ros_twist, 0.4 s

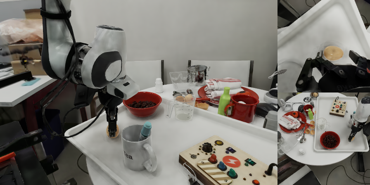R 434 138 33, 0 21 -98, 52 84 18, 79. Camera 159 -364 396, 58 72 -39, 76 -65 -6

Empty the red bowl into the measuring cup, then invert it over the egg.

twist: {linear: {x: 0.025, y: -0.017, z: 0.089}, angular: {x: 0.02, y: -0.02, z: 0.03}}
gripper: {position: 0.079}
